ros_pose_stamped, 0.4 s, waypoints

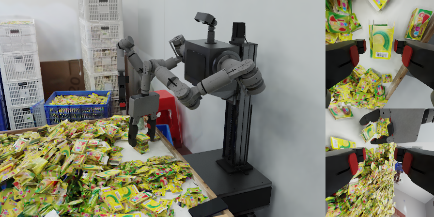R 488 -153 245, 18 79 -59, 13 58 81, 106. L 423 3 50, 6 -9 -99, -95 -30 -3, 106. Camera 903 1675 883, -32 -88 -34, -94 34 0
right_pose: {position: {x: 0.4875, y: -0.1526, z: 0.2445}, orientation: {x: 0.100, y: 0.886, z: 0.450, w: 0.049}}
right_gripper: {position: 0.1060}
left_pose: {position: {x: 0.4226, y: 0.0033, z: 0.0501}, orientation: {x: 0.804, y: -0.592, z: 0.054, w: 0.018}}
left_gripper: {position: 0.1060}

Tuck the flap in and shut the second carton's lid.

right_gripper: {position: 0.1057}
left_pose: {position: {x: 0.4212, y: 0.0176, z: 0.1228}, orientation: {x: 0.793, y: -0.606, z: 0.061, w: 0.027}}
left_gripper: {position: 0.1059}
